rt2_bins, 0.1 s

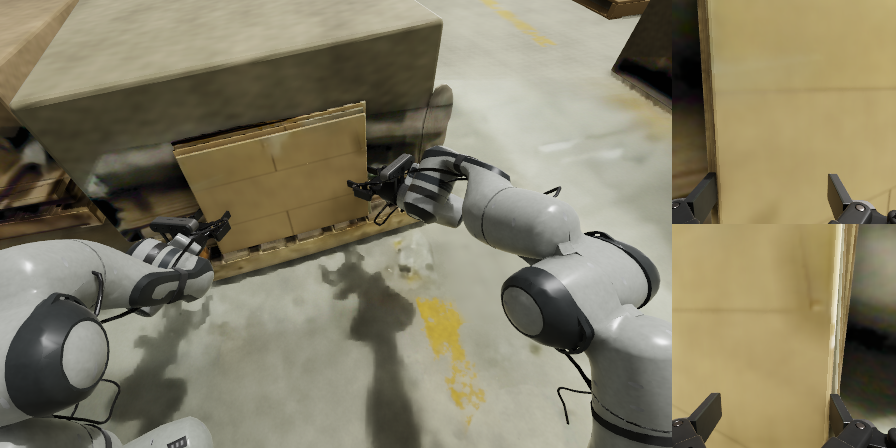R 780 33 306, 62 77 -12, 77 -63 -7, 88. L 633 449 306, 97 -20 -13, -19 -98 8, 88. Camera -15 7 1012, 64 9 -76, 5 -100 -7

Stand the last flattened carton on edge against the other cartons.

0 129 128 127 128 128 128 0 128 128 126 128 128 128 1
